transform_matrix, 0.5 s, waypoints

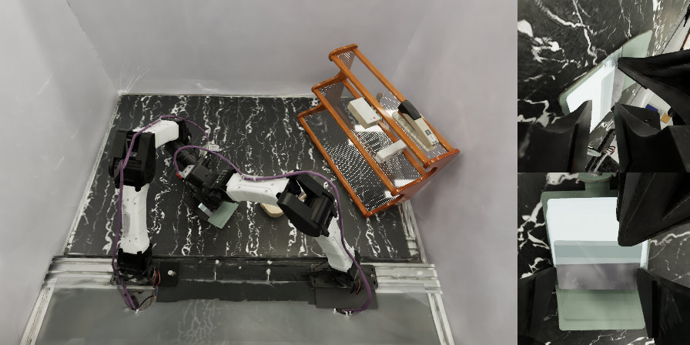R 228 123 25, 28 41 -87, 83 -55 1, 85. L 283 149 31, -41 -67 -62, -30 -54 79, 22. Camera -179 -40 931, 51 0 -86, 1 -100 1
right matrix: 0.479 0.833 0.278 0.228 0.727 -0.554 0.406 0.123 0.492 0.008 -0.871 0.025; gripper: 0.085
left matrix: 0.861 -0.299 -0.413 0.283 -0.509 -0.542 -0.669 0.149 -0.024 0.786 -0.618 0.031; gripper: 0.022

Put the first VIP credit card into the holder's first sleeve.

right gripper: 0.092
